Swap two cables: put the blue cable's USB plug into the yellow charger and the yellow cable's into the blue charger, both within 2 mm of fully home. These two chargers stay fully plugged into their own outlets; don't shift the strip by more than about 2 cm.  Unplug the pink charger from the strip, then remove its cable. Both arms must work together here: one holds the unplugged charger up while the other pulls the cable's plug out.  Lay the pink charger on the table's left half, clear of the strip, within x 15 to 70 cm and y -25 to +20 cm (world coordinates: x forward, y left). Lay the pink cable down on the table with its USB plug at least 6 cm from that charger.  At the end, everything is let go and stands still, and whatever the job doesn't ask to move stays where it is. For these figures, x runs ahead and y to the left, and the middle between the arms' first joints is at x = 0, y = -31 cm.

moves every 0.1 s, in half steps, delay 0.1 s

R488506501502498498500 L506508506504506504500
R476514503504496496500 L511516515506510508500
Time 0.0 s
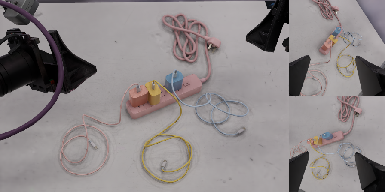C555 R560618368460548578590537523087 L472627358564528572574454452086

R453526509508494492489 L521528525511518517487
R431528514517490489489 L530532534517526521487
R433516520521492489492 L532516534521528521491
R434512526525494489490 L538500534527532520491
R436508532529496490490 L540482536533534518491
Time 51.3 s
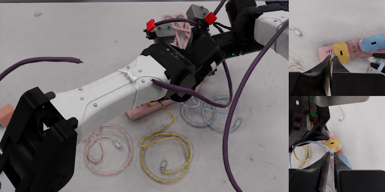C555 R518656377404526488488503599007 L503666372470567568595515526005

R493524550516568493494 L496450506513554483495
R489522551517574489494 L504456506513558483495
R487510557517580487494 L504460502513560485495
R488494565519582487494 L502460498513562485495
R492486576519582489494 L500458496513562485495
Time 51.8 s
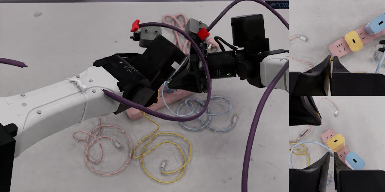C555 R516661372406531511514507599007 L497663368495570572599511496005

R498488578519580489494 L500456494513562483495
R502498572513580489494 L500456492513562483495
R504502564511580487494 L501460490513562485495
R505498560511580487494 L499462486511564485495
R507496558513580487494 L499464484511564485495
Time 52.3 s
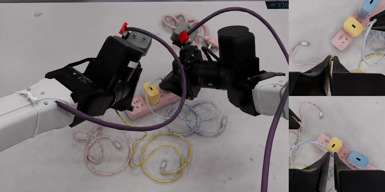C555 R512662372417539540545507589007 L492661364523569568593505464005

R509494557513580487494 L497466482511564485495
R513496555513580487494 L497466478511566485495
R515496553511580489494 L499468474511566485495
R519498549509580488494 L499468474511566487495
R525496550511568491494 L505472478511552489495
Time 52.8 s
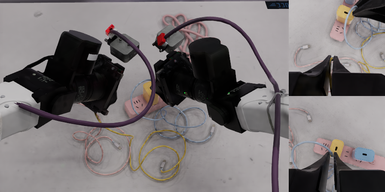C555 R508663371437548561571503571007 L487658360547568556576501436005

R523490549511568491494 L507476476509548488495
R519482551515566491494 L506484472507542490495
R513476553516560493494 L501488474504534492495
R507476550516558493494 L501490480504524494495
R511484549514562493494 L507488484504516494495
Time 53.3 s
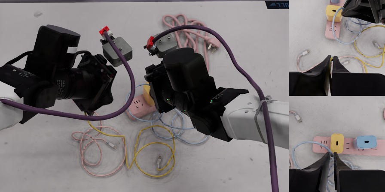C555 R508664369456554572586500552007 L486656358561564546560500420005

R513490547513558491494 L507490486502510494495
R510498543511558491494 L507490490502508494495
R514502541511558489494 L505490490502506494495
R516502543513550491494 L504490494502504494495
R516500543515540491494 L502492498
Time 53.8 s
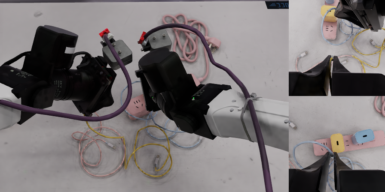C555 R506663369474557578594498533007 L486656356564563543556499417005

R520498543516530493494 L502494502
R515494547518526495494 L502498504
R509490547518522495494 L502498506
R507490546518522495494 L502496506
R508490542518520497494 L502496506
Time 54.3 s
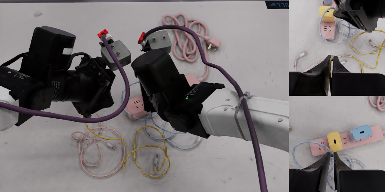C555 R507664369481558579596496526007 L486655356566562542555499417005

R510490535516518497494 L500498504
R511486527514514499494
R509484521512510499494
R507486512508506500494 L504500498
R504490508506504500494 L504502498
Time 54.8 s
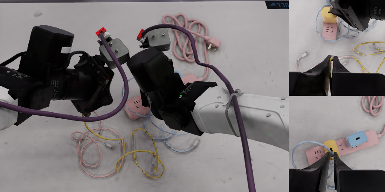C555 R508664373487553584598493519007 L486655357565562544556499417005

R502496504
hold
hold
hold
R500504496
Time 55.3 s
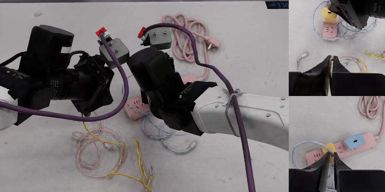C555 R508663374489551585598493517007 L486655357566562544556499417005

R500502496
R500502496
R500502498
R500502496
hold
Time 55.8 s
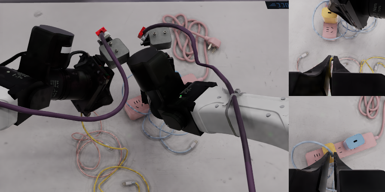C555 R508663374489551585598493517007 L486655357566562544556499417005

R500502498
R500502498
hold
R500514498496498498494 L486502499
R500524500494498496494 L472502498
R500528500494498494494 L462502498
R500532500492500494494 L454502493
R500522500494500496494 L462498492
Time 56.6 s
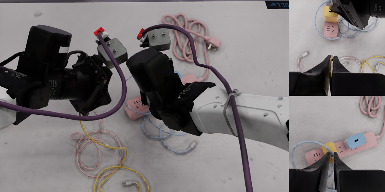C555 R508665374489552584598492518007 L484655357565562544556499417005

R502520498494500496494 L471496488
R506526492492498494494 L479494487
R502528494492498494494 L483498487
R500530498492498494494 L485498489
R498530500492498494494 L487500489
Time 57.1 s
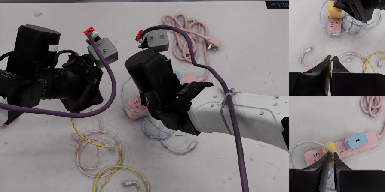C555 R508666375489553584598492518007 L481655357565562544557500417005

R498530500492500494494 L489500489
R498528500492500494494 L489498489
R498528500492500494494 L489498489
R500528502492500494494 L490498491
R500528504492500494494 L494498494
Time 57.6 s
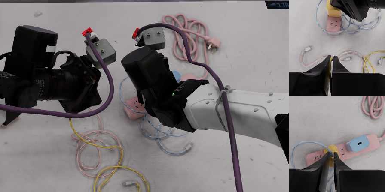C555 R506666376489553584598491518007 L480655357565562544556499417005

R502526502492500494494 L498500496
R502528498492498494494
R504528494492498496494
R504528492492498496494
R504528492492498496494
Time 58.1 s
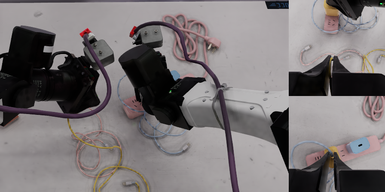C555 R505666377489553584598491518007 L479655356566562543555499417005

R504528492492498496494
R504528492492498496494
R504526492492500496494
R504524492492500496494
R506524492492500496494
R507524490492500496494
R507524490492500496494
R509530488498498498494
R511534485504498500494
R513540481508498500494
R515542477506498500494
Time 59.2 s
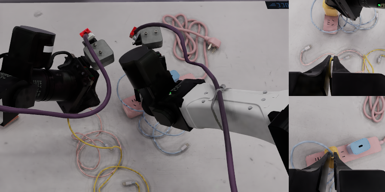C555 R505666378488550586598492518007 L479655356566562543555499417005

R521544475502498496494
R522548471500496494494
R524550467500496492494
R524550467497496490494
R524548469493498488494
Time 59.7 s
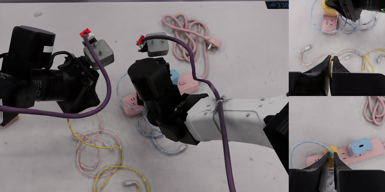C555 R505667378485541590598498517007 L479655356566562543555499417005

R522548471489498485494
R524548471487498485494
R524550469487498483494
R522550469487498483494
R522550471487498483494
R524550471487498483494
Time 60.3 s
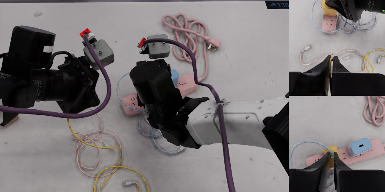C555 R505667378485539591598498518007 L479655356566562543555499417005

R524548471487498485494
R513532483492498492514
R502516496496500496500
R502504498498500498516
R500488500500500500506
R505482488502496500500
R505476476506492502500
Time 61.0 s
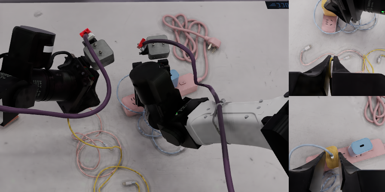C555 R505668378484539591598498518023 L479655356566562543555499417005

R513464455512480505500 L505492510
R522450433516472507500 L513486521500502502495
R537446450516460507500 L522474533498502504495
R541440480517454511500 L532464544
R541430520521448517494 L535462546498504506495
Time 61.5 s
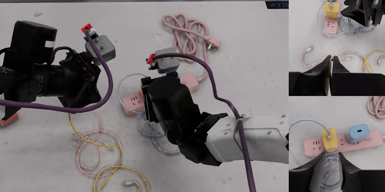C555 R510669369472541587595497532024 L480653359566562543555499417005

R550422543525446519494 L534466540496504508495
R544422543525440519492 L538470536494504508495
R536420534527434520500 L540474532494506508495
R532420528527432518494 L548482533493504510495
R533424526529430518500 L556486531491504510495
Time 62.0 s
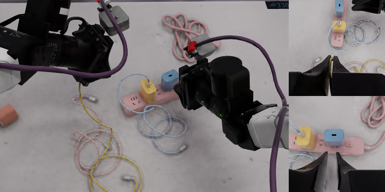C555 R525668377449539576584504554015 L486645369565563542555500416005

R525428523529432516495 L572494532493504510495
R516432527529434514500 L582502531491502510495
R505438520528444510500 L569508522492500508495
R497450516526446507500 L571510520492498508495
R495464516522446507500 L573510522492496508495
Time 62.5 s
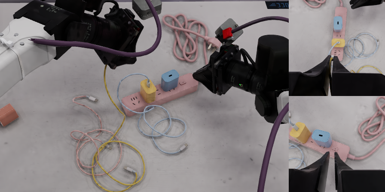C555 R533664383424530558563507578009 L499644376564566539551500414005

R497472516518454505500 L567504522494496506495
R495484516516454505500 L577510522494496506495
R491488514514454503500 L575520520492496508495
R487484513516458503500 L565516520494496506495
R487494513514458503500 L555542515491496510495
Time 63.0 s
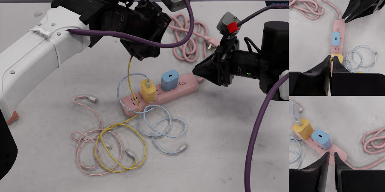C555 R533665387411526537540507591009 L512644382563567538552501414005

R487504509512454503500 L540568504489496513495
R492516508512464503500 L528582506489496513495
R496524502510476503500 L520590503489496513495
R501518488508486502500 L514568499493498510495
R500508494510492505500 L512556499496498508495
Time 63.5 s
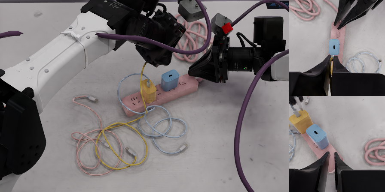C555 R531672390405526520522506597009 L517656384558573535552499415005

R500506498510494505500 L514554499498498508495
R502500500510496505500 L516546499498500506495
R502504498508496502500 L516542497
R502502498508496502500 L514534495
R502502496506498502500 L514526495
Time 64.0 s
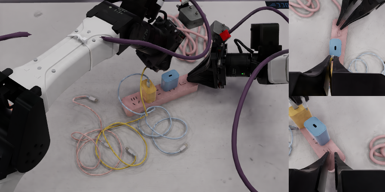C555 R531677390405526518520507598009 L517661385556575535553499415005

R502504496504498504500 L514522495
R504506494504498502500 L512520495
R504512492502498500500 L508516494
R509518490498498496500 L502506498
R509522488496500496500
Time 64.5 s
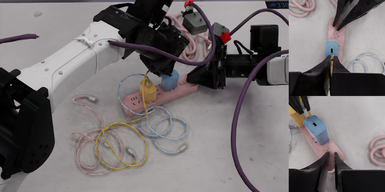C555 R530678390404524517518505598009 L519664384555576533552500415005

R509526488492500494500 L498496502
R509526488490502493500 L498496502
R509526488488502495500 L498496500
R509526488488504495500 L498496500
R509524488488504495500 L498496500
